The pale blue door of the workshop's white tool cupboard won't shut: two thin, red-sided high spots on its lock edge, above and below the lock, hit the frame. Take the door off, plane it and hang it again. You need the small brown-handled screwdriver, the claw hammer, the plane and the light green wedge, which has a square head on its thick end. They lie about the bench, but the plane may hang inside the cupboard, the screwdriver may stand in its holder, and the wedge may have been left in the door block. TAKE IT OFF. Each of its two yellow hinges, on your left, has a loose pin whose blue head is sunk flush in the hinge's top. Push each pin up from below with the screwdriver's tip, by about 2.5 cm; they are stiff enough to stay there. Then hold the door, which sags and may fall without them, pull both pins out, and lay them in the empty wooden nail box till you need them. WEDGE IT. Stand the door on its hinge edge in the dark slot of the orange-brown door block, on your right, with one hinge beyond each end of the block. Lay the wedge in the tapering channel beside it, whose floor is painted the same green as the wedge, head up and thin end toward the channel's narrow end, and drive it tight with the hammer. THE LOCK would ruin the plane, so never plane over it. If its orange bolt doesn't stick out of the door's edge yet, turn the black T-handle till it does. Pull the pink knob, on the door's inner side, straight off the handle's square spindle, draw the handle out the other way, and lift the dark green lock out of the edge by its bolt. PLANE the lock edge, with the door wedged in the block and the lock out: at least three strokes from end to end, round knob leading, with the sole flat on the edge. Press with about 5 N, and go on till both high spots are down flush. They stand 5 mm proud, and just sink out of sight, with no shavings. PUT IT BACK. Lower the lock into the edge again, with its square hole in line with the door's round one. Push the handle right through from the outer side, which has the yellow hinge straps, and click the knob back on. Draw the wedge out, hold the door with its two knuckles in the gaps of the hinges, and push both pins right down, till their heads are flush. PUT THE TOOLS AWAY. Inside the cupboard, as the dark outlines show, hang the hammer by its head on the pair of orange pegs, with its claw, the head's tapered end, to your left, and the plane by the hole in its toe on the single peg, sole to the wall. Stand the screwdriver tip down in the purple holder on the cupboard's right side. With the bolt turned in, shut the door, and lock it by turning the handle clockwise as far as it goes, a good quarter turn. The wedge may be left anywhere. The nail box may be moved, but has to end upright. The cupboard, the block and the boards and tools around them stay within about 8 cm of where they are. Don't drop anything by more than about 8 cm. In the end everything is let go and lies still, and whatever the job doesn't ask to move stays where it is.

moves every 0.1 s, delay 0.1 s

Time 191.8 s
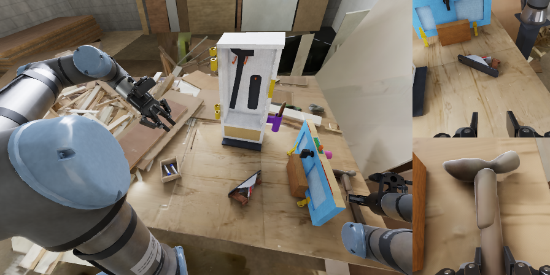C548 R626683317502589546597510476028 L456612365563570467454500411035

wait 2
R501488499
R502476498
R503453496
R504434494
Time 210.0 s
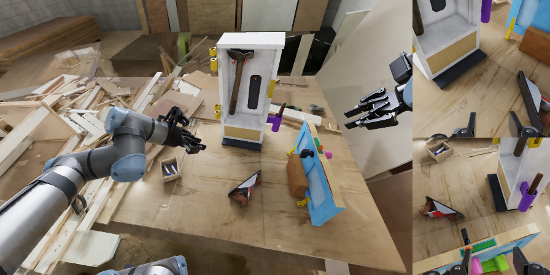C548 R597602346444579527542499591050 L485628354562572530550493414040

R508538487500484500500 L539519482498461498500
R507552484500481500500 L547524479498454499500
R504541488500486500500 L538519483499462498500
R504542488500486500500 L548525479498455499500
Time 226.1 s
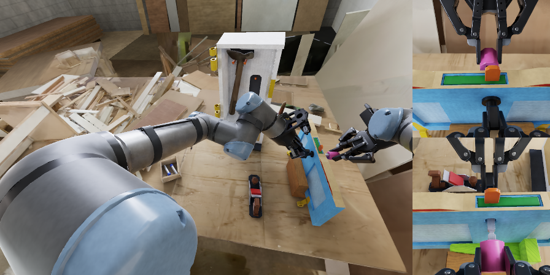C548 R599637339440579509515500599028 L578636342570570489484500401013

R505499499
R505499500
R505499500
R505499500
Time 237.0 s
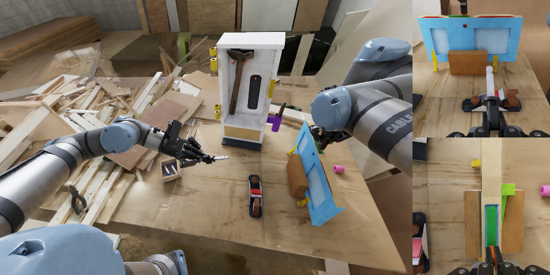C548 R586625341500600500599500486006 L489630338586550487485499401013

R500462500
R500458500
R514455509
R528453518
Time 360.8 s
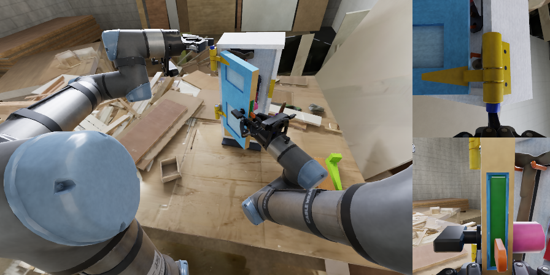C548 R523609376454499589589499546026 L501556410587521544455499589000

L499509501
L499507501
L499505501
L499504501
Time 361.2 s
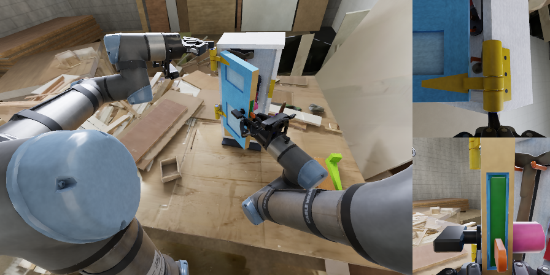C548 R523609376454499589589499546026 L501558410587521544455499589000

L499503501
L499502501
L499502501
L499502501
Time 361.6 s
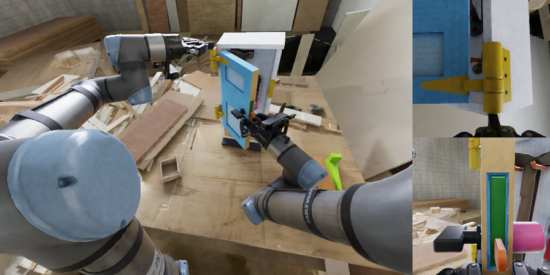C548 R523609376454499589589499546026 L500558410588520544455499589000

L499502501
L500502501
L500502501
L500502501
L500502501
L500502501
R500500500500500500525 L499497501
R500500500500500500525 L499492501
R500500500500500500525 L484486494
R500500500500500500525 L470480486
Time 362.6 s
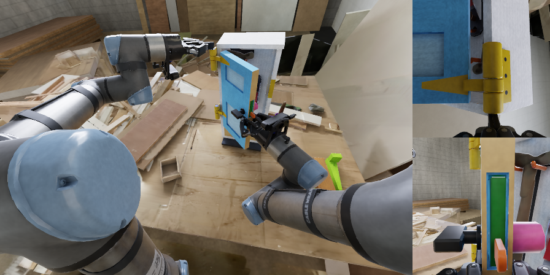C548 R523609376454499589589499546027 L500558410588521544455500589000

R500500500500500500523 L459485470508500503540
R500500500500500500506 L453493455516501506540
R505500490 L467512447529503511540
R510500480 L483528443539504515540
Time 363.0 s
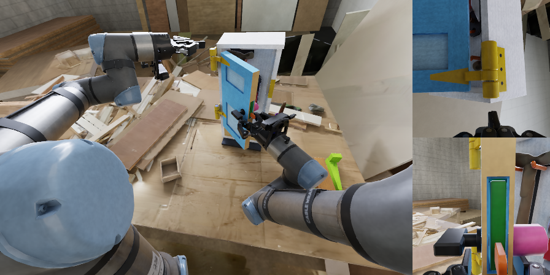C548 R523609376454499589589499546050 L492556404587520545455495589006

R522500462 L499540442547505518528
R532499447 L510547442552506519514
R546494443 L515551441554506520500
R557489444 L518553441555506521500
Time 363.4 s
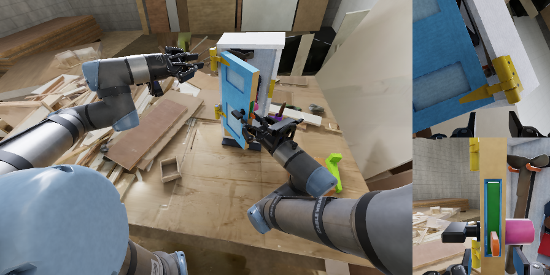C548 R528609369454499589589499546051 L489564391586516548462458583040

R568484450 L520554441555506521500
R574480456 L521554441555506521500
R568481464 L521555441555506521500
R560483471 L521555441555506521500
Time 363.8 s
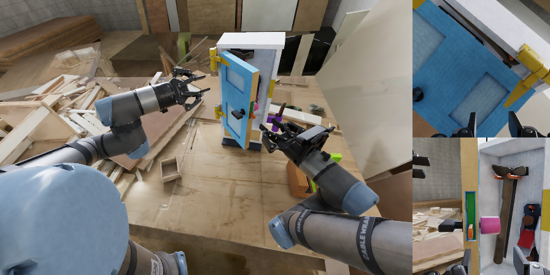C548 R543606357454499589589499546051 L494578377587509549476421556040

R542488480 L526559447553506520500
R526492487 L531563453550506519500
R514496493 L534557470537504514500
R507498496 L534550485525503509500
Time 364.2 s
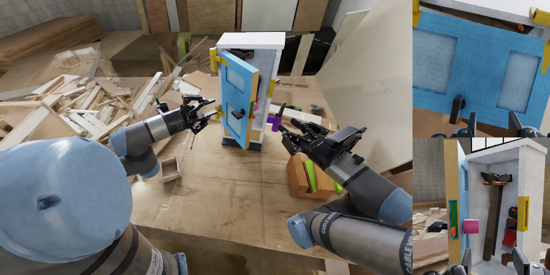C548 R554602352454499589589499546051 L500592365588503547494402517040

R503500498 L526535494514502505500
R502500499 L518522499507501502500
L511511500504501501500
L506504501
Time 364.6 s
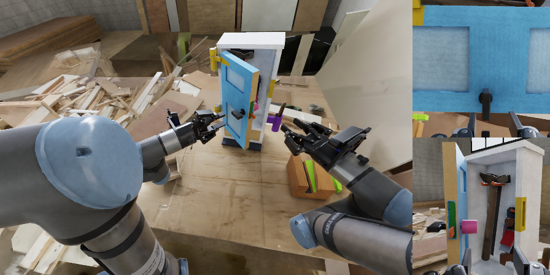C548 R556602351454499589589499546051 L506602362589500546500400502040

L503501501
hold
hold
hold
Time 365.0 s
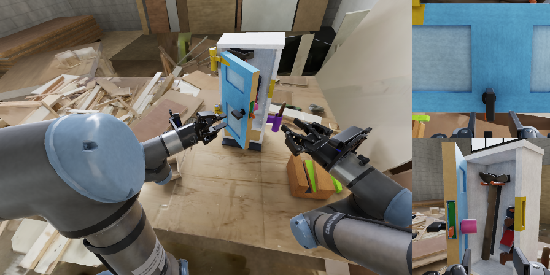C548 R556602351454499589589499546051 L507603362589500545500400500040

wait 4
L504499502
L509499504
L518499508
L525499512
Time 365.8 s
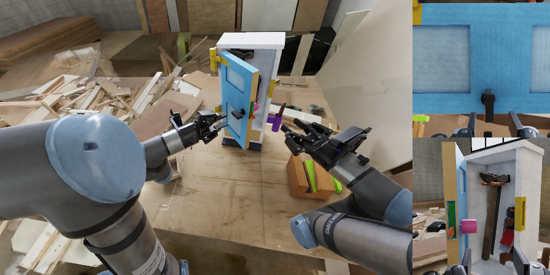C548 R556602351454499589589499546051 L508602363589500545500400500040

L531500515499499500500
L535500517
L532500516
L529500514
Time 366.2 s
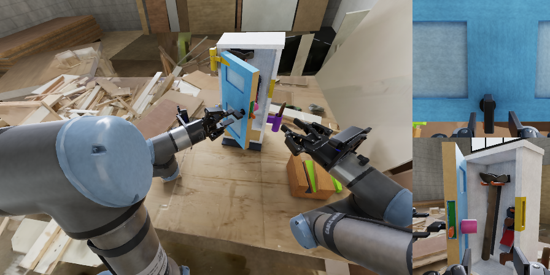C548 R556602351454499589589499546051 L515602366589500546500400500040

L520501510
L513501506
L507501504500500500460
L504501502500500500460
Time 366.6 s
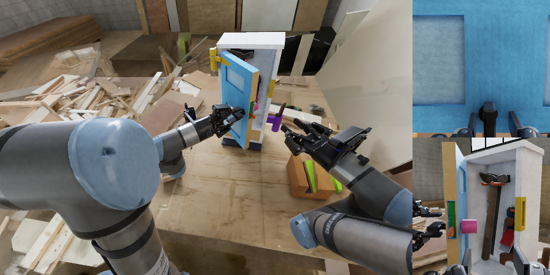C548 R556602351454499589589499546051 L520602369589500546500400500040

L502501501500500500460
hold
L500501500500500500471
L500500500500500500486
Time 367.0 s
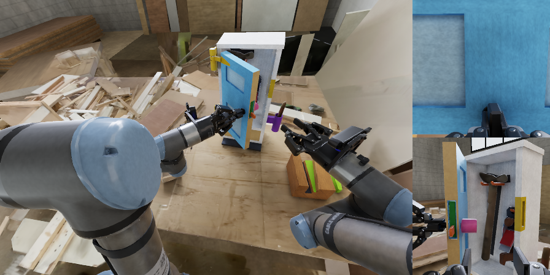C548 R556602351454499589589499546051 L521602369589500546500400500014

L499500500500500500486
L499500500500500500487
L501500500494499497490
L502500501488498493490
L505500503476496486490
L508500504465494480490
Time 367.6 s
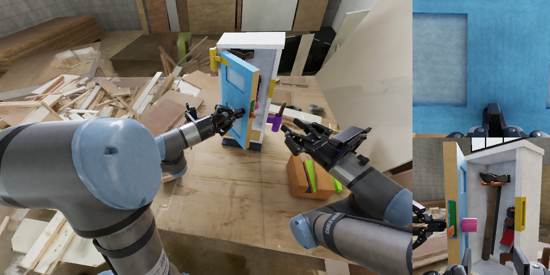C548 R556602351454499589589499546051 L521602369588500547498400505013

L510500505457493476490
L511500506453492473490
L511500506451492471490
L511500507451492469490
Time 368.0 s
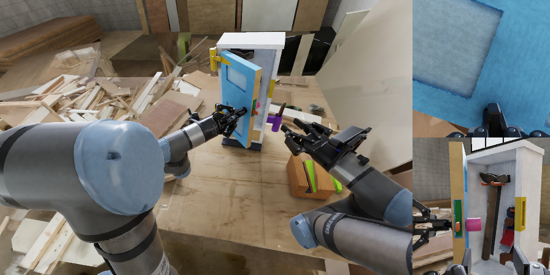C548 R556602351454499589589499546051 L523602371586500551479409535013

L511499507451492468490
L512499507451491467490
L512499508451492466490
L512500508452492465490
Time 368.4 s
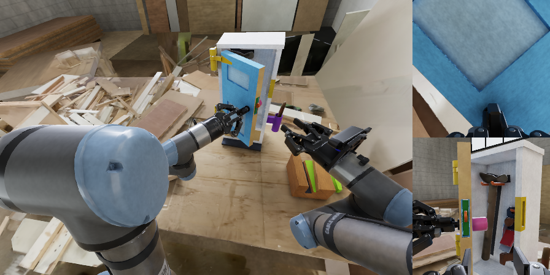C548 R556602351454499589589499546051 L526602373582500557455438564013

L511500508453492463490
L511500509453491463490
L513500512458489464490
L516500515462486467490
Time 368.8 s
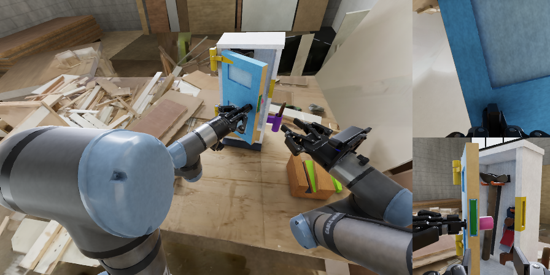C548 R556602351454499589589499546051 L528602375578500563438483576013

L519500520473483475490
L522500523483480483490
L523500527491477490490
L523500529496476495490
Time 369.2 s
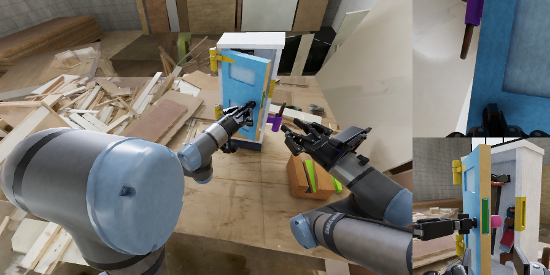C548 R556602351454499589589499546051 L533602379568500573428517567013

L522500531498475498490
L521500532499475499490
L519500532499475500490
L517500532499476500490
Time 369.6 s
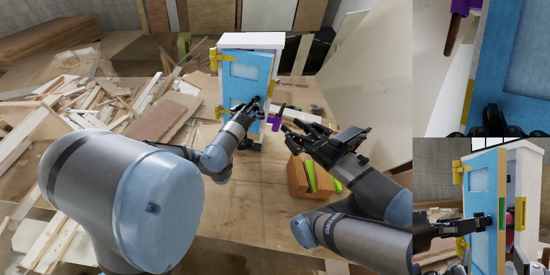C548 R556602351454499589589499546051 L538602387552500585417521551013

L514500528500479500490
L511500523500483500490
L508500518500487500490
L506500513500490500490
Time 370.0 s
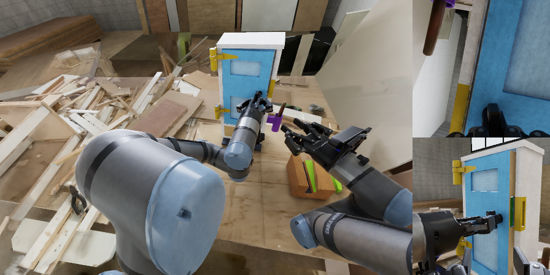C548 R556602351454499589589499546051 L542602394536500593409521535013

L504500509500494500490
L502500505500496500490
L501500503502498507490
L501500501504499514490
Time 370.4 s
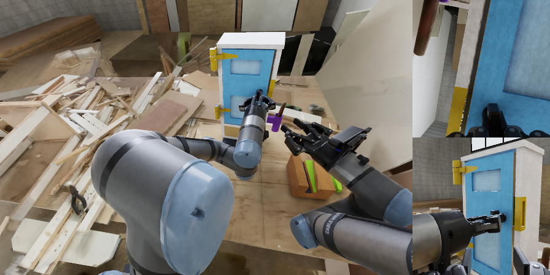C548 R556602351454499589589499546051 L543602396530500595407521530013

L500500501509500528490
L501501500512500539490
L500500500515500548490
L500500500517500554490
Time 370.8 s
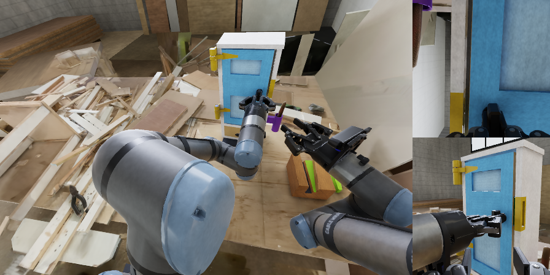C548 R556602351454499589589499546051 L543602396530500595405500530013

L500500500518500557490
L500500500519500558490
L500500500519500559490
L500500500519500559490
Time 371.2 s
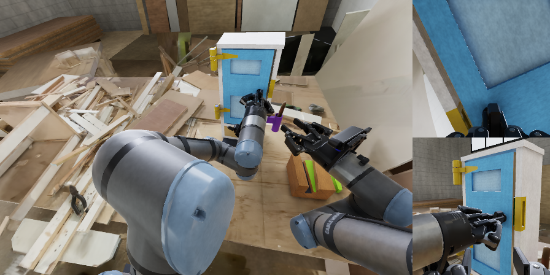C548 R556602351454499589589499546051 L543602396530500595415454527013

L500500500519500559490
L500500500519500559490
L500500500519500559490
L500500500519500559490
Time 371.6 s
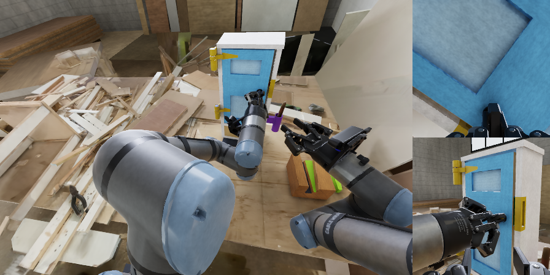C548 R556602351454499589589499546051 L543602396530500595448416516013

L500500500519500559490
L500500500519500559490
L500500500517499552490
L500500500514499545490
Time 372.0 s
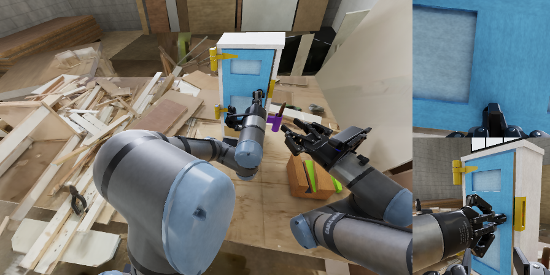C548 R556602351454499589589499546051 L543602396530500595495400502013

L500500500510499532490
L500500500506500520490
L500500500503500511490
L500500500502500505490
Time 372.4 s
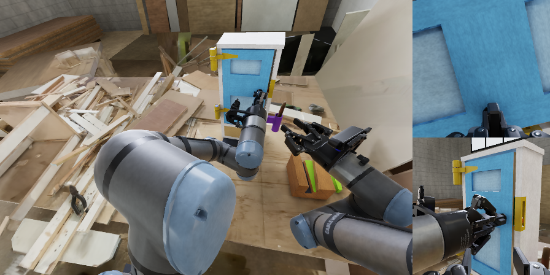C548 R556602351454499589589499546051 L543602396529500596525403493013

hold
hold
hold
L500500500500500500522
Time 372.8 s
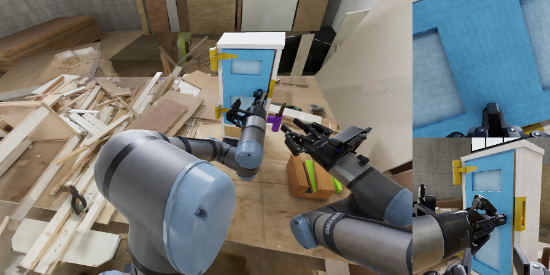C548 R556602351454499589589499546051 L543602396529500596528404492013

L500500500500500500522
L500500500500500500522
L500500500500500500522
L496500490500500500516
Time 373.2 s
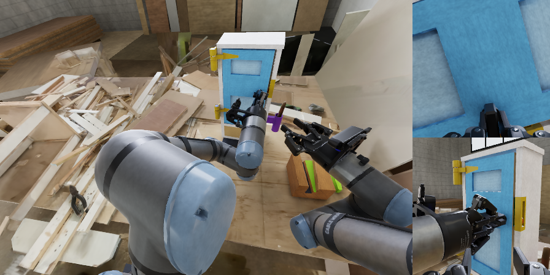C548 R556602351454499589589499546051 L543602396529500596528404491026

L493500479
L486500458
L481499439
L480499436
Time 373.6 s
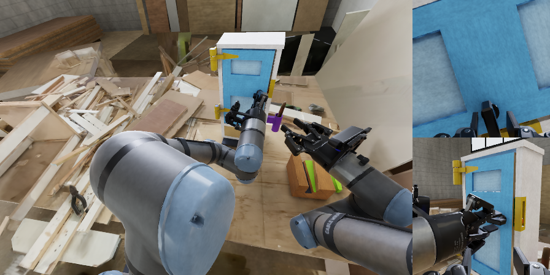C548 R556602351454499589589499546051 L541603392529500596528404491035

L481499439
L486499455
L490500471
L494500483
